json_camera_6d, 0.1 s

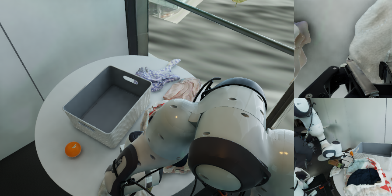R -79 380 931, -15 73 66, -42 56 -71, 41. Camera 969, 0 -65 -76
{"arm": {"position": [-0.079, 0.380, 0.931], "rotation": [0.896, 0.383, -0.225, -0.419, 0.563, -0.713], "gripper": 0.041}}

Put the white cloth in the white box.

{"arm": {"position": [-0.091, 0.366, 0.935], "rotation": [0.896, 0.383, -0.225, -0.419, 0.563, -0.713], "gripper": 0.001}}
